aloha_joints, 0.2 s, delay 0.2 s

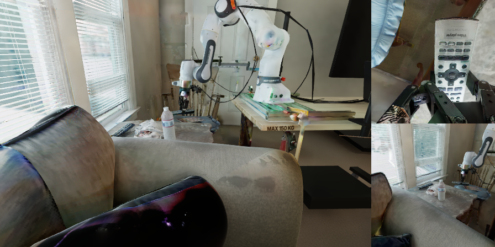R joints -45 46 15 -124 -51 172 -4, 493 -186 77, 11 2 -99, -33 94 -2, 51. Camera 491 1132 469, -2 -94 -34, -100 2 0
[-0.792, 0.809, 0.263, -2.162, -0.886, 3.000, -0.070, 0.58]

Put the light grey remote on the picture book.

[-0.821, 0.774, 0.302, -2.195, -0.845, 2.952, -0.113, 0.12]
